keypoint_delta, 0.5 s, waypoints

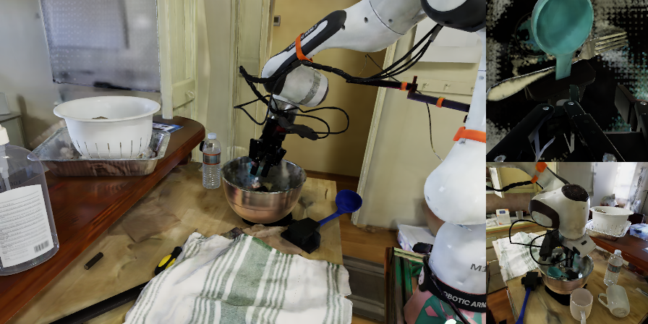R 68 402 864, -29 92 -27, -74 -40 -55, 38. Camera 539, 2 39 92, 100 -5 0

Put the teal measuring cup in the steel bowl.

R502377501501499497506504504
